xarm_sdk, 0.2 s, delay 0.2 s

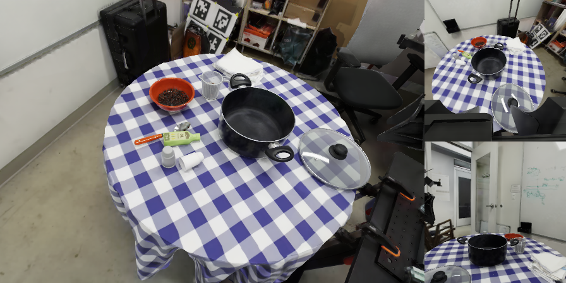R 339 -15 257, 78 -3 -62, -5 -100 -1, 73. Camera 468 503 579, 33 -50 -80, -74 -66 11
arm.set_servo_cartesian([338.5, -14.8, 256.7, -178.6, -51.5, -3.7])
arm.set_gripper_position(839)

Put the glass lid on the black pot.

arm.set_servo_cartesian([340.6, -55.1, 206.1, -179.6, -55.7, -7.5])
